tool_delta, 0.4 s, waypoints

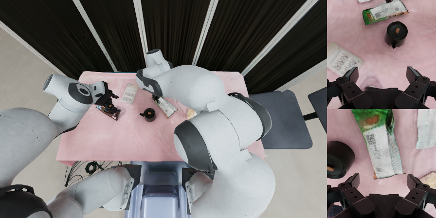R -3 736 368, 17 93 -33, 90 -1 44, 85. L -281 652 299, 44 89 14, 30 0 -95, 85. Camera 851, -1 93 38, 100 1 0

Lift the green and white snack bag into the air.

R557489527489493473500 L500500500500500500501
